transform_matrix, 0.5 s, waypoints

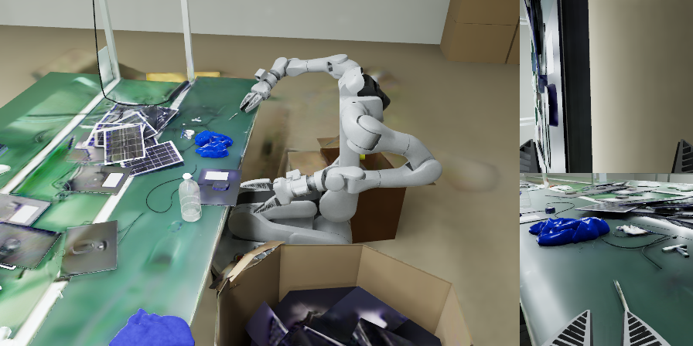R 487 -388 25, 47 81 -36, 85 -52 -5, 26. L 359 263 -24, 92 1 -38, -38 1 -92, 119. Camera 129 1623 1037, 11 -82 -56, -99 -14 0
right matrix: 0.227 0.854 0.468 0.487 0.288 -0.518 0.805 -0.388 0.930 -0.048 -0.364 0.025; gripper: 0.026
left matrix: 0.001 -0.380 0.925 0.359 -1.000 0.013 0.006 0.263 -0.015 -0.925 -0.380 -0.024; gripper: 0.119

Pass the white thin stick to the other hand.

right matrix: 0.173 0.862 0.476 0.505 0.302 -0.506 0.808 -0.396 0.938 0.004 -0.348 0.049; gripper: 0.027
